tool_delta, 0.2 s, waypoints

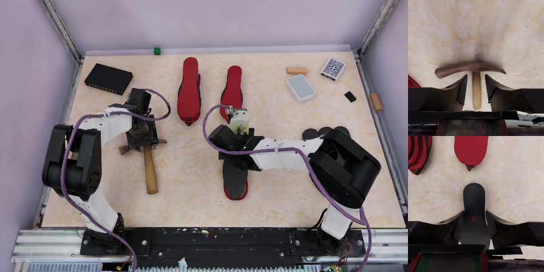R 69 915 460, 2 70 71, 100 0 -2, 57. L -230 930 481, -5 96 27, 98 -1 20, 47. Camera 956, -3 87 49, 100 3 0

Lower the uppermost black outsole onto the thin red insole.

R498502504501499500472 L495501509501498500499
